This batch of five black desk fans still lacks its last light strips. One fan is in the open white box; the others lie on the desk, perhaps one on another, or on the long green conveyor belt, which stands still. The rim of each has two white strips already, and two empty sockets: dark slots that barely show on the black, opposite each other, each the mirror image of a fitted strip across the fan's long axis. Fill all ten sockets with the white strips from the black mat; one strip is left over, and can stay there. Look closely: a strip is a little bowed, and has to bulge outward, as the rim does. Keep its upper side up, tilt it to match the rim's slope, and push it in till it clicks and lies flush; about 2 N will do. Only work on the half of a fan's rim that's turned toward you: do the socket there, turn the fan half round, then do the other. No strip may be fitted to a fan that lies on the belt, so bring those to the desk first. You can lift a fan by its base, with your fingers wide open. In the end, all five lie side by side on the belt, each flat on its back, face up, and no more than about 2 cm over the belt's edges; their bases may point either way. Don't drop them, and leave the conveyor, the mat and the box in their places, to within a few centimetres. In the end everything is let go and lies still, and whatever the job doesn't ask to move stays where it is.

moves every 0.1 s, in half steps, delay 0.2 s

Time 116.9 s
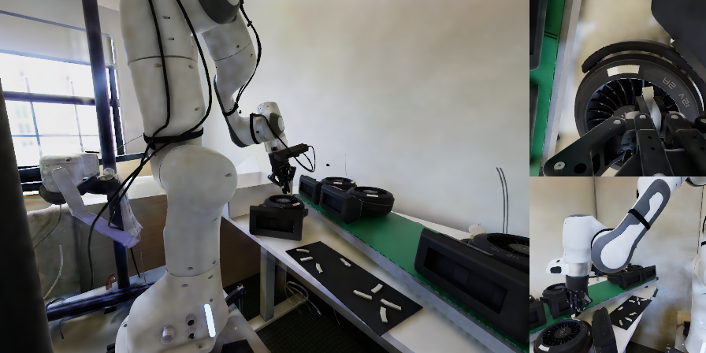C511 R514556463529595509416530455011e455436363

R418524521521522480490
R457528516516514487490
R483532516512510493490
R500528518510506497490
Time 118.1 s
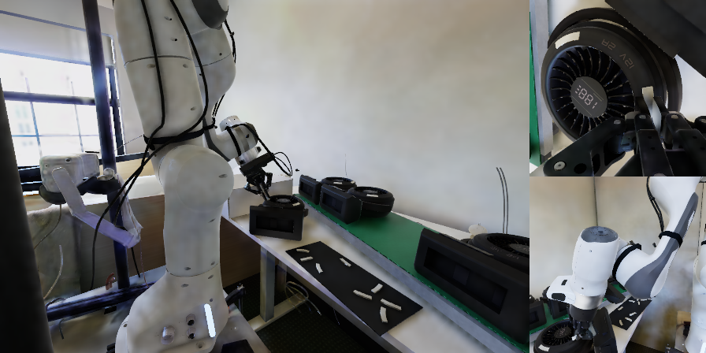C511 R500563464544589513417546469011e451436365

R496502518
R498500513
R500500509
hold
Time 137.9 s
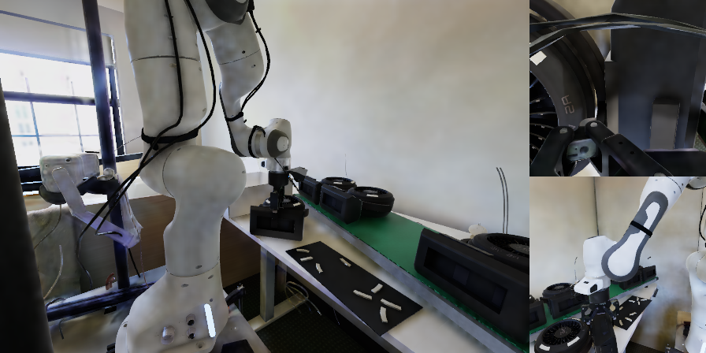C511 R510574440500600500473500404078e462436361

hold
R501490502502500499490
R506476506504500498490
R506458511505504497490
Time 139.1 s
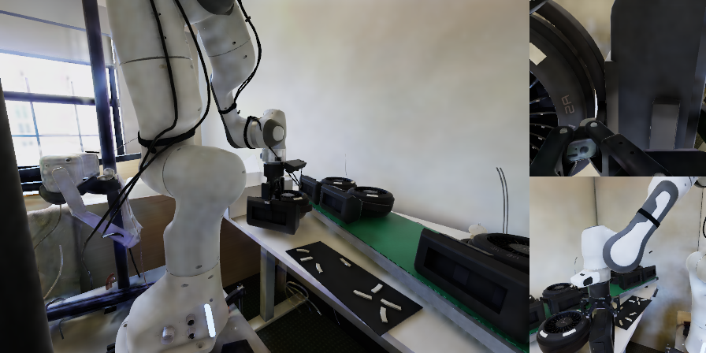C511 R503566441501600499442500418078e456435356

R458480566511616499490
R472480579511618499490
R482480589511618499490
R495484598512620501490
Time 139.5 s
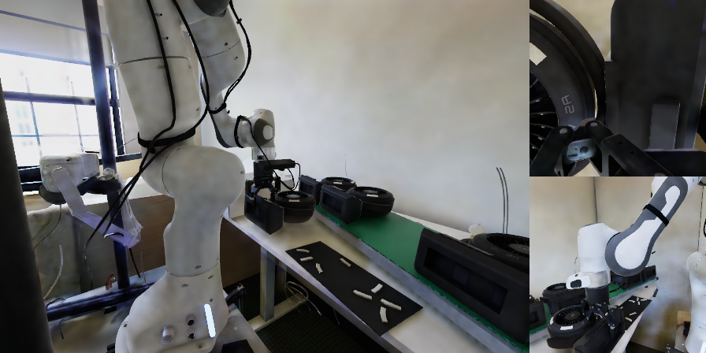C511 R495565446503600499407502463078e454435357

R506488601510620502490
R522492601508618502490
R533494600508618502490
R546494598508618502490
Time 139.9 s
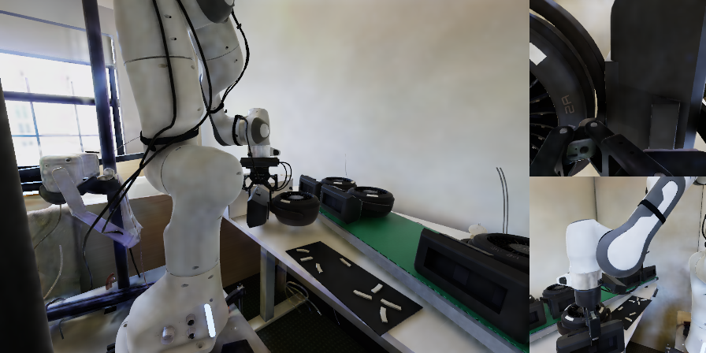C511 R493564457504600499403504525078e456436363

R553494594505618502490
R562494587505618502490
R568494581505618502490
R574494571506618503490
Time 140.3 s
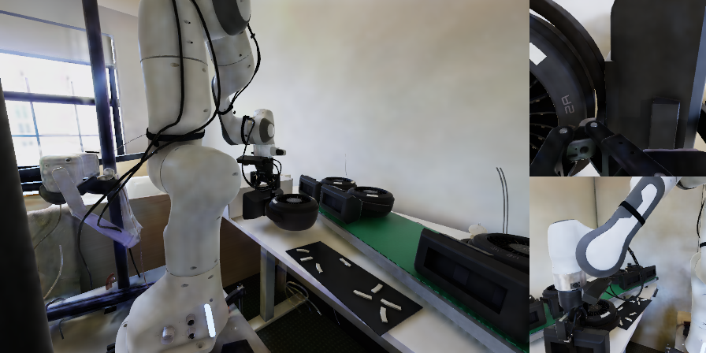C511 R500564467503600499435503576078e463437371

R578494561506616503490
R579496551505612502490
R580496543505606502490
R570496537504594503490
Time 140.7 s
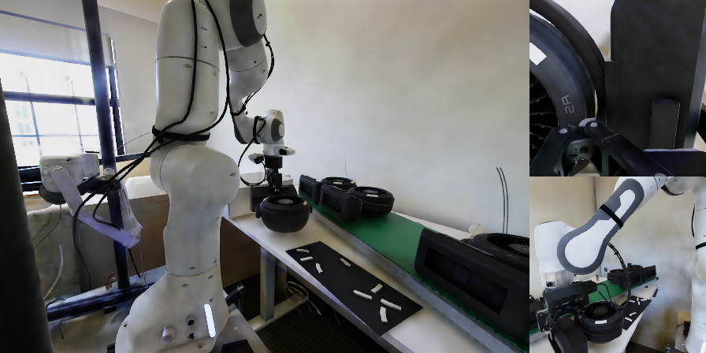C511 R510563473502600499491501600078e471440376

R563496532504584503490
R553496526504570503490
R545498526503560501490
R536502521503548501490
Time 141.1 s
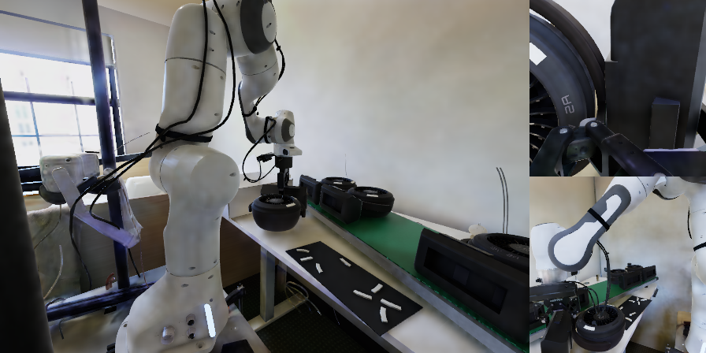C511 R520563475501600499536501593078e476441379

R529508521503538501490
R519516519503526501490
R513522520503516501490
R509528520504508500490
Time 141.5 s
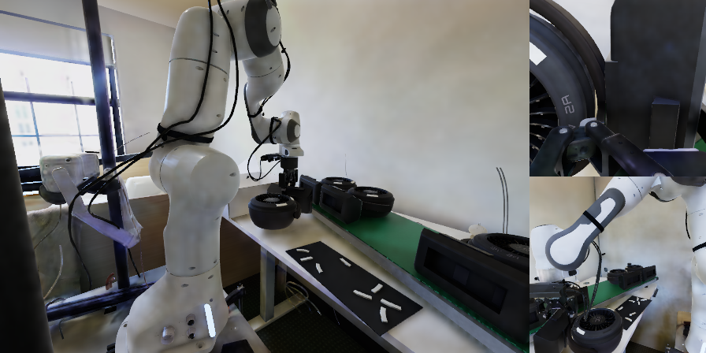C511 R524565475501600498556501583078e478443381

R507530521504504500490
R506528524506502499490
R505524522506502499490
R505520522506500499490
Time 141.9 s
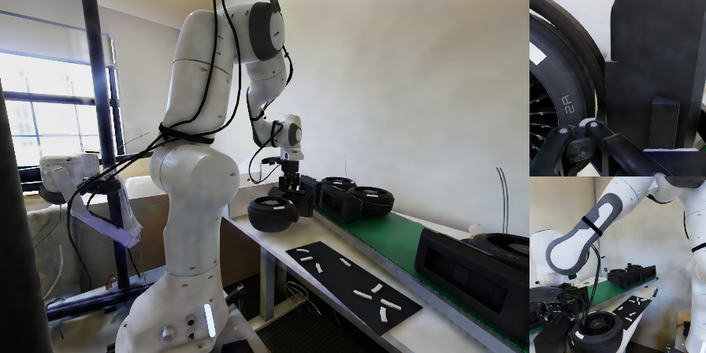C511 R525569474500600497559502581078e480444383

R504518520506500499490
R503518519506500499490
R500518516506500499490
R498518513506500499490
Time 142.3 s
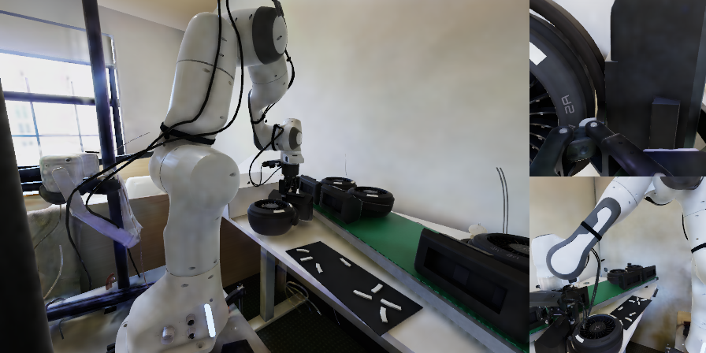C511 R525572475499600497559503581078e482445384

R498518510506500499490
R498512510506500499490
R498508510505500497490
R499506512505500497490
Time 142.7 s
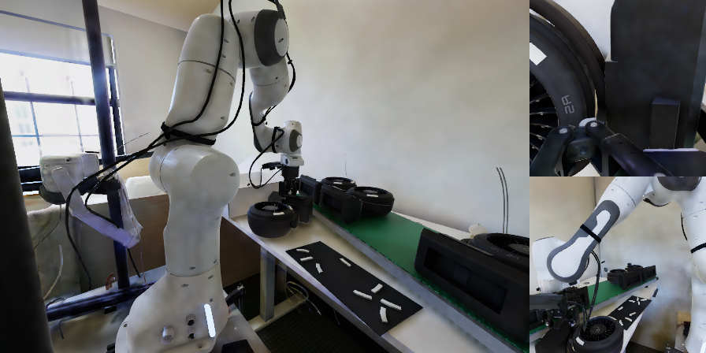C511 R524574474499600497559503581078e482445385

R499506512505500497490
R499506512505500497490
R499506512505500497490
R498506510
R497506506
R498506505
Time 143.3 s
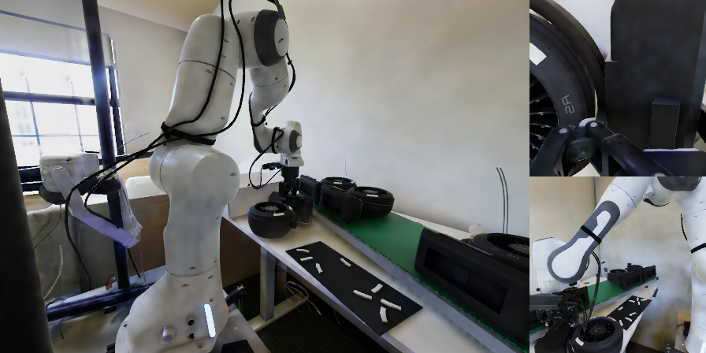C511 R525574475500600498559502581078e482445385

R497504504
R496504502
R498504501
R498504501
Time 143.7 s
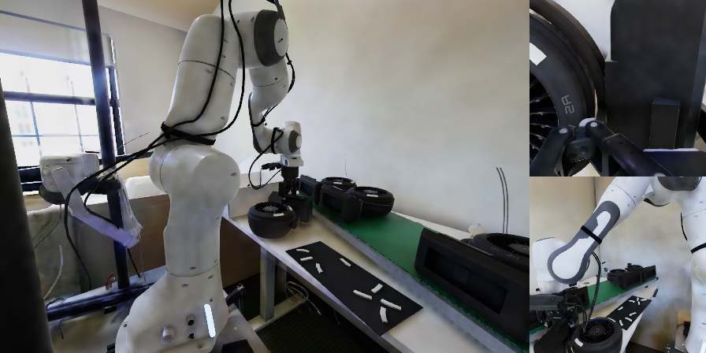C511 R525574476500600499559501581078e482445385

R498504501
R499504498501500502514
R498504496501500502508
R498492496501500502508
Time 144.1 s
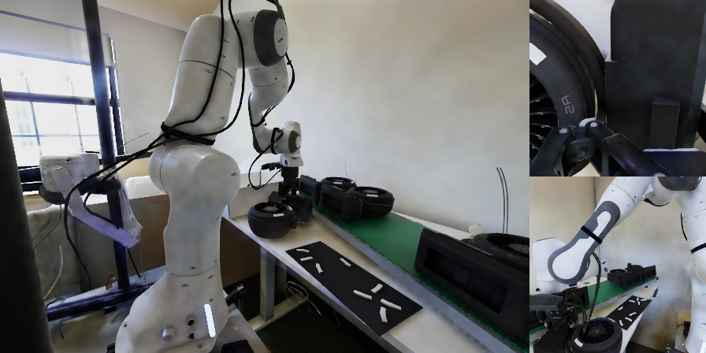C511 R525574476500600499559501581078e482445385

R500480496
R501454493501502502500
R502430490501504502500
R511410469499520503500
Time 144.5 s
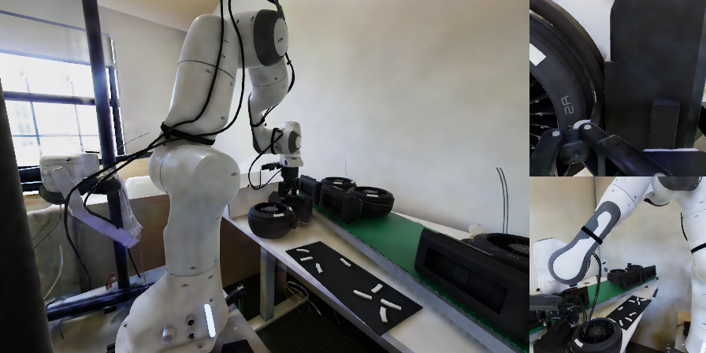C511 R525573476501600500559500581086e481445384

R519400447497536504500
R534410411497562504460
R546428382497580504460
R554454355498594505460
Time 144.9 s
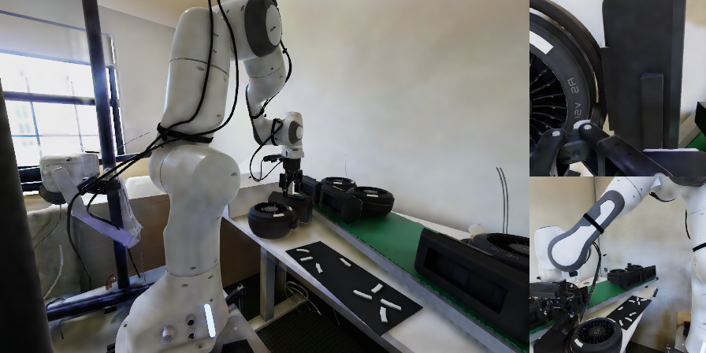C511 R528561473502600501571498571082e477441378

R557472340498602505460
R555484332498602505461
R551488332498598505470
R547488334500592504481
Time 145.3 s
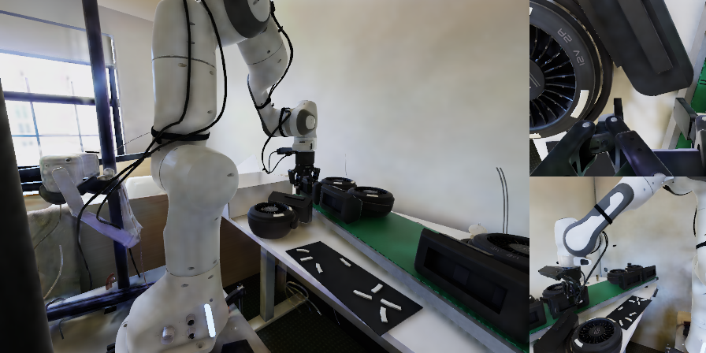C511 R540556452502600500596498528042e471438369

R545488338502588504490
R543490339502582504500
R542492341502578504500
R539492343504572503500
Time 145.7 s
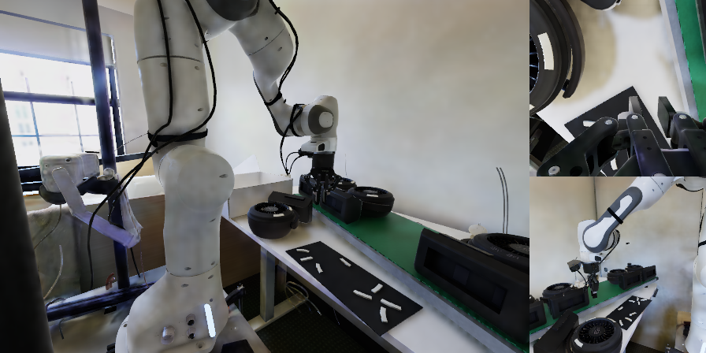C511 R550556427501600499598499482022e467436362

R539494343503568501500
R536494342503562501500
R534494343503560501500
R533502346502552499500
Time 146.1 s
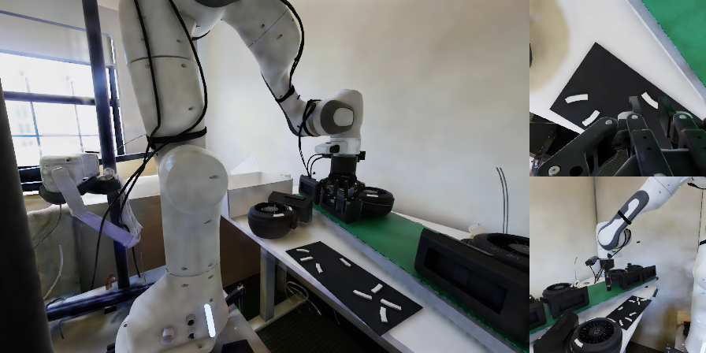C511 R558556403500600499586500448022e464435357

R531510350500548500500
R527538363500540500500
R523560377498534501500
R518592402498524501500
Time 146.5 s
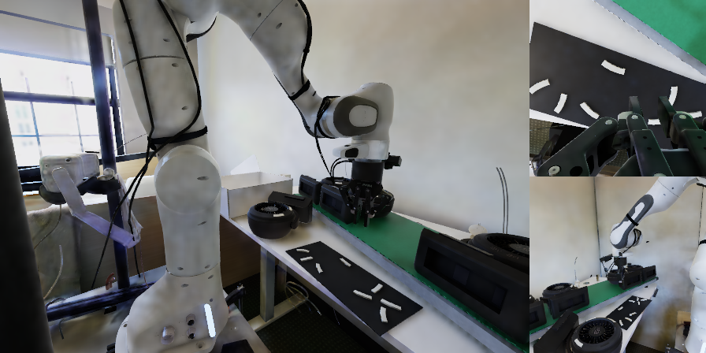C511 R564557380500600501569500428022e464435354

R515616422496518502500
R512622446496510502500
R511618460497506504500
R509596475
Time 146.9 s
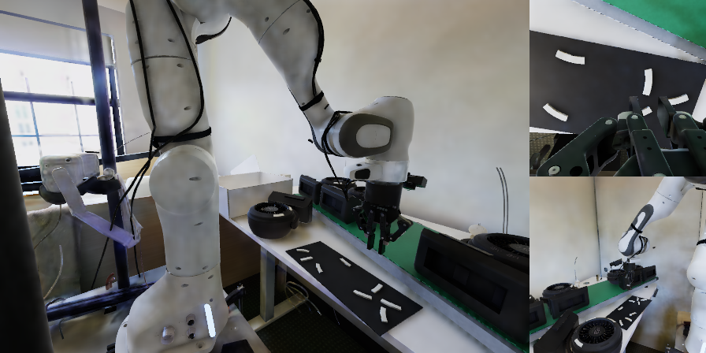C511 R566571367501600501560500420022e471436354

R509576484
R509552491
R508536494
R509520495
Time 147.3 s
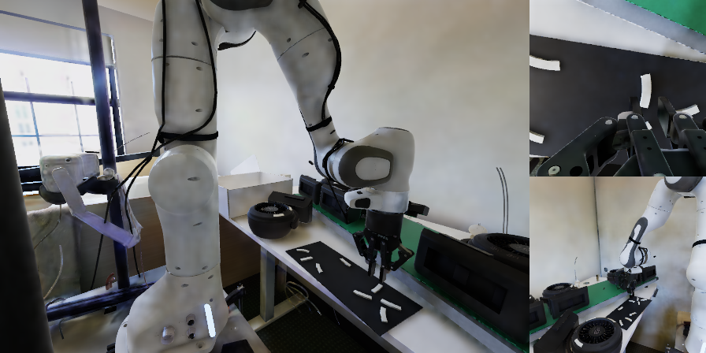C511 R566584365500600499559499419022e482439356

R507508496
R507502496
R507500496
R507500496
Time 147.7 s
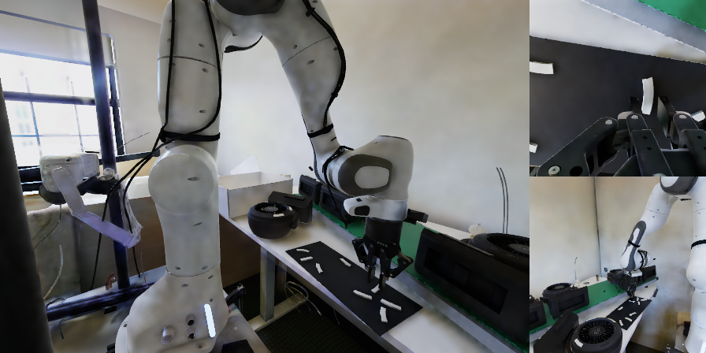C511 R566587365500600499559499419022e484439357

R507500496
R507500496
R506502499
R504502503
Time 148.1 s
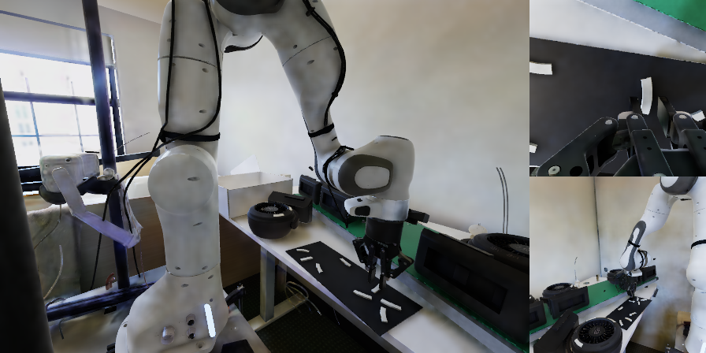C511 R567587364501600499559499419022e485440357

R502502504
hold
hold
hold
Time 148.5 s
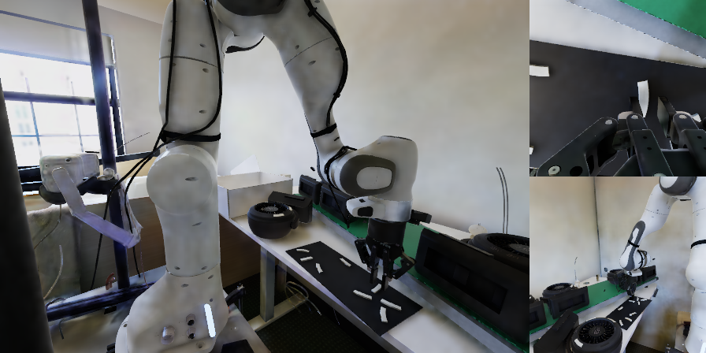C511 R568587364500600500559500419022e485440357

hold
hold
hold
R497502499
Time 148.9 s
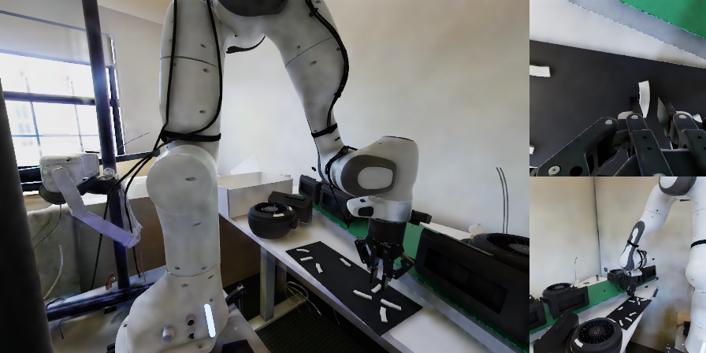C511 R568587364499600500559500419022e486440357

R500506500
R500510500
R500514500500502500500
R500516500
R503516501
R504514500
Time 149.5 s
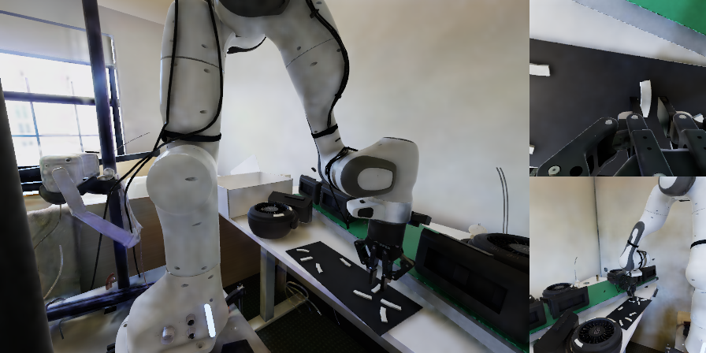C511 R567588364498600500559501419022e486440357

R507512501
R507512501
R507512501
R506512499
R506512499
R506512499
R504510500
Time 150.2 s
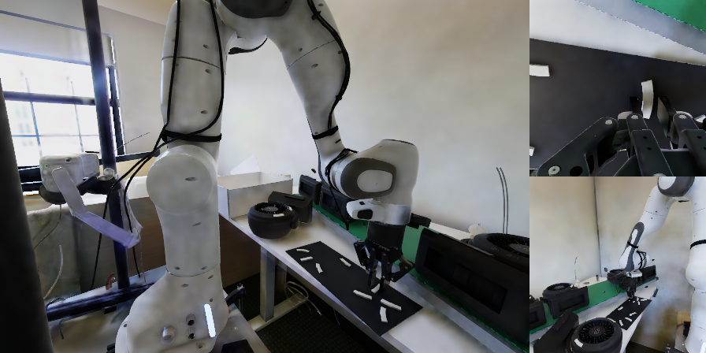C511 R567589364499600500559501419022e487440357

R500510500
R497508499
R496508500
R495508498
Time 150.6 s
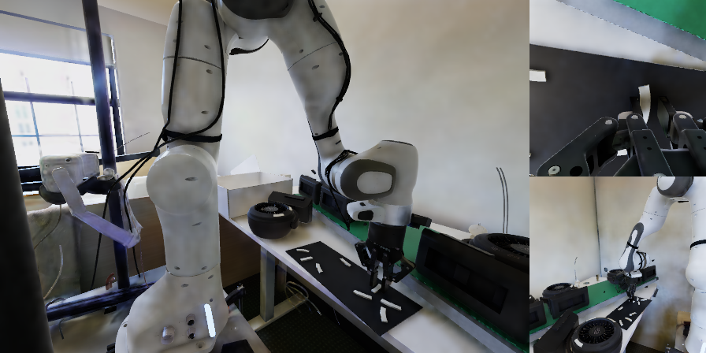C511 R568589364500600500559500419022e488441358

R495510498
R495510498
R495510498
R495510498
R495510498
R495510498
R495510498
R495510498
R495510498
R495510498
R495510498
R495506498
R495500498
R495496498
R495492498
R495486498
R495482498
R495482498
R495482498
R495482498
R495482498
R495482498
R495484498
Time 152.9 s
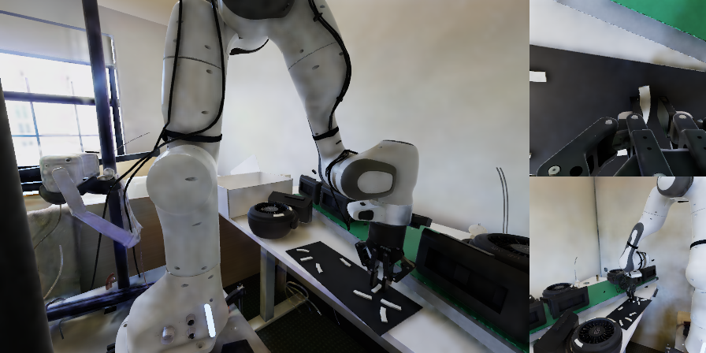C511 R568589364499600500559500419022e487440357

R496488497
R496494497
R495500496
R494504497
